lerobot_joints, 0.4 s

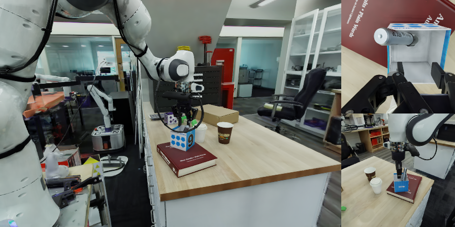R joints 12 24 10 -109 -4 133 -9, 583 231 150, -1 0 -100, -55 84 1, 45. Camera 238 -474 439, 35 89 -28, 93 -37 -2
{"j1.pos": 12.2, "j2.pos": 23.6, "j3.pos": 10.0, "j4.pos": -109.1, "j5.pos": -4.2, "j6.pos": 132.6, "j7.pos": -8.7, "grip.pos": 51}

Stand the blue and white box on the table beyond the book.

{"j1.pos": 12.2, "j2.pos": 25.1, "j3.pos": 9.8, "j4.pos": -110.5, "j5.pos": -4.8, "j6.pos": 136.0, "j7.pos": -8.2, "grip.pos": 52}
